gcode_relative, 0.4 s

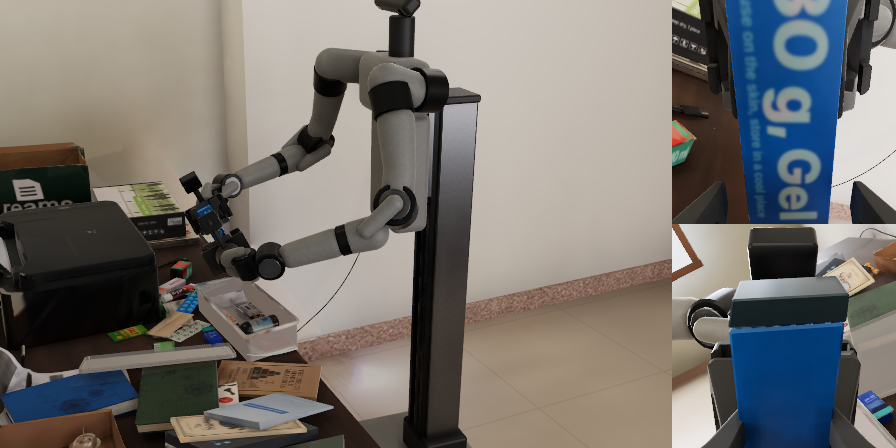R 487 -25 197, 8 99 6, 91 -5 -42, 29. L 470 -5 159, -5 -100 0, -91 4 42, 49. Base. Camera 790 1719 832, -31 -89 -34, -94 33 0

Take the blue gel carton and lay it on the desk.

T1 G91 G1 X0.0 Y0.0 Z0.0 A0.0 B0.0 C0.0 S22.9
T2 G91 G1 X1.0 Y21.3 Z3.1 A-0.5 B-0.1 C-0.3 S49.6
